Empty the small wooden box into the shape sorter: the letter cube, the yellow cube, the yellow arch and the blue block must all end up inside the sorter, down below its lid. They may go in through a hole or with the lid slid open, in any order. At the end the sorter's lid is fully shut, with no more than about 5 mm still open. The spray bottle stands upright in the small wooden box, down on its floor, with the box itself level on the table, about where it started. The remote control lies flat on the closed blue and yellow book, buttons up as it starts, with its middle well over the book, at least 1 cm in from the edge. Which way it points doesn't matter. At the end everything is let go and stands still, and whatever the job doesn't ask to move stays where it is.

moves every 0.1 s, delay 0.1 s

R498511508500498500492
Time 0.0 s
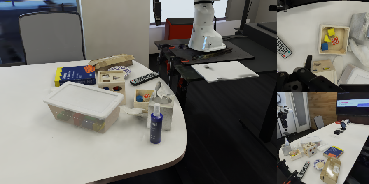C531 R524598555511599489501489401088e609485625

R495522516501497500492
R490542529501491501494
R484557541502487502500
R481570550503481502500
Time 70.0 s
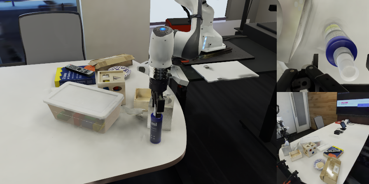C531 R520663469499600501513501401072e561532559

hold
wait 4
R501500501500500499460
R501499501500500499460
R501499501500500499460
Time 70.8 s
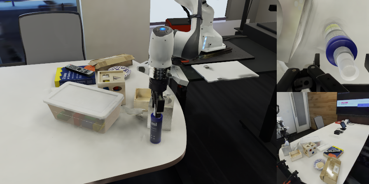C531 R519663469499600501513501401063e561532559

R501499501500500499460
R501498501500500499460
R501498501500500499462
R501498501500500499472
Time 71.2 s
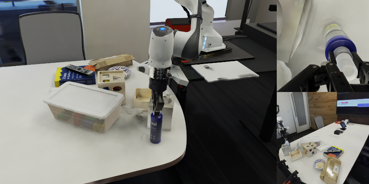C531 R519663469499600501512501401028e561532559

R501498501500500499473
R503485504500500499473
R505472507500500499473
R506446510
R508423512
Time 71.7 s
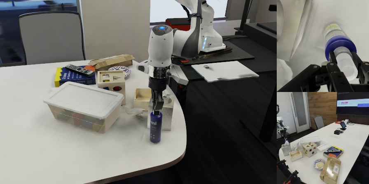C531 R519661469500600501512501401027e562530560

R509405516
R510396520
R511396527
R510400532
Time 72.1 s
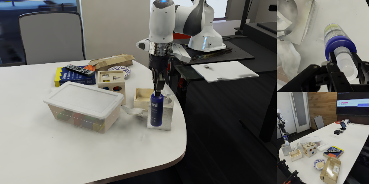C531 R520636470500600500511500401027e565517568

R508408542
R506415550
R503434562
R501451570
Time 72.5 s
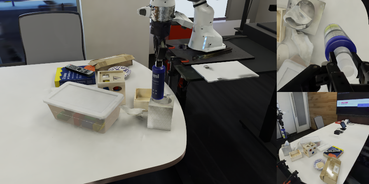C531 R520609479500600501511501401027e570502581

R498477583
R496497592
R494516595
R492529593
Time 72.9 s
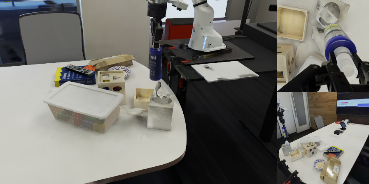C531 R518602501501600503512503401027e575493595

R492541587497499501490
R493548581496499501490
R494559569496499501490
R495566558497499501490
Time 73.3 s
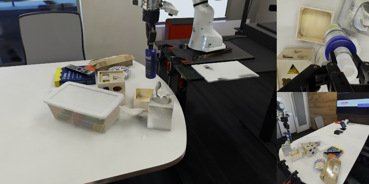C531 R514615527502600503511503401027e577489604

R497574539497499502490
R497579523497499502490
R497578508498499501490
R496575500
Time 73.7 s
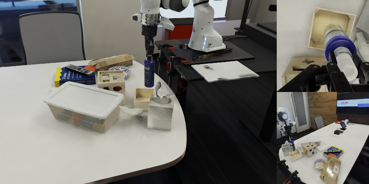C531 R514637541502600501511501401027e572491602

R494565496
R492557495
R492542494498499502490
R493530495498498502490
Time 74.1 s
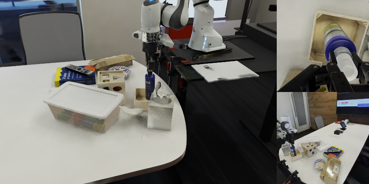C531 R515656542503600502511502401027e563499591

R493517494498498502490
R493507494498499502490
R493501494498499502490
R494501495
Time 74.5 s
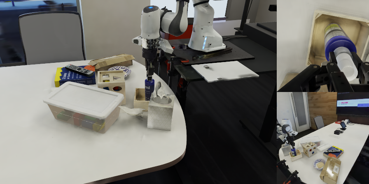C531 R515662542502600502511501401027e559503588

R494501496
R494501496
R495501496
R496501498
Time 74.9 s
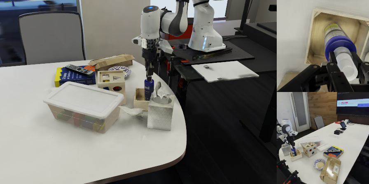C531 R514662541502600501511501401027e559503587

R498501499
hold
hold
hold
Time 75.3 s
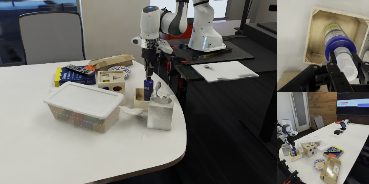C531 R514662541501600500512500401027e559503587

R500500501500500500531
R500500501500500500531
R500500501500500500531
R501500501500500500522
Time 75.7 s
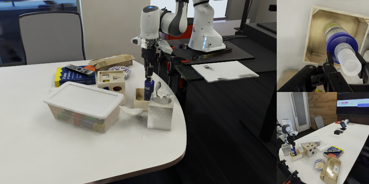C531 R513662541501600500512500401040e559503587

R501486500500500500513
R501472500
R501448500
R503427502
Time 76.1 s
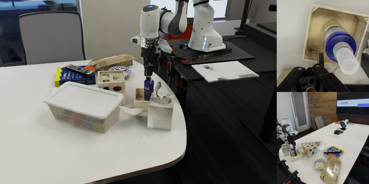C531 R512660540500600499512499401058e560502589

R505422505
R508425508
R511449511
R512471512
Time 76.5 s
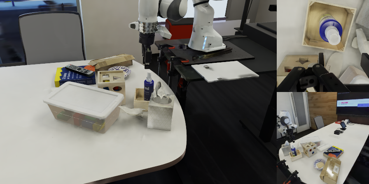C531 R510641538500600498512498401058e568494597

R512488512
R511497511503499498500
R509498510503499498500
R508497509
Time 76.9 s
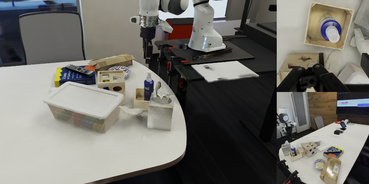C531 R512637539500600498512498401058e572491601

R506496506
R504495505
R502496503
R501497502
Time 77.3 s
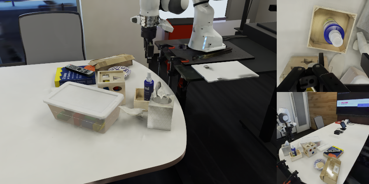C531 R513636541502600500512500401058e572491602

hold
hold
hold
hold
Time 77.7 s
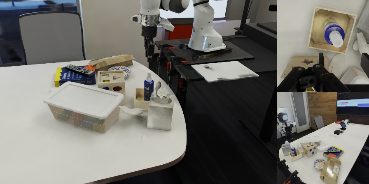C531 R514635541501600500513500401058e573490603

hold
hold
hold
hold
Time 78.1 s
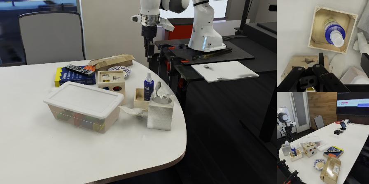C531 R513635541501600500513500401058e573490603

hold
hold
hold
hold
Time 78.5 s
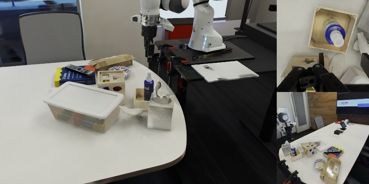C531 R513635541501600500513500401058e573490603

hold
hold
hold
hold
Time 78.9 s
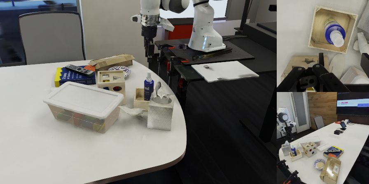C531 R513635541501600500513500401058e573491603

hold
hold
hold
hold
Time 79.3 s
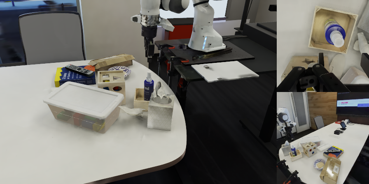C531 R514636541501600501513500401058e573491603

done
